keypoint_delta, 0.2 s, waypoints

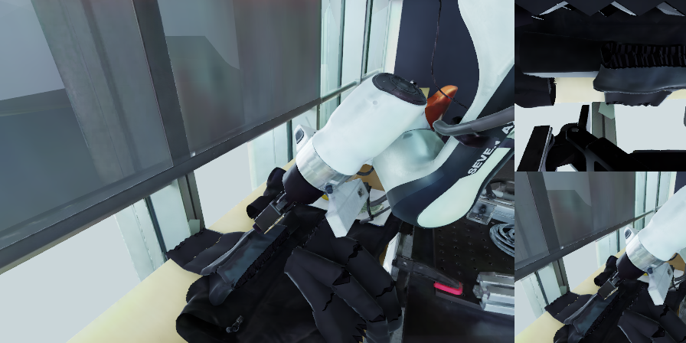R -3 314 447, -52 78 35, -57 -1 -83, 89. Camera 444, -4 41 91, 100 9 0

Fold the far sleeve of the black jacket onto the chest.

R513465495504507490510507497
